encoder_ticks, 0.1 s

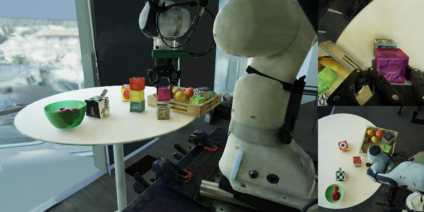R joints -25 2 -1 -145 3 146 20, 412 -199 118, 0 2 -100, 72 69 1, 49. Camera -82 476 325, 58 -75 -31, -79 -61 0
1764,2067,2036,396,2081,3704,2272,49

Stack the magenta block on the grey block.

1770,2060,2038,377,2060,3720,2319,9
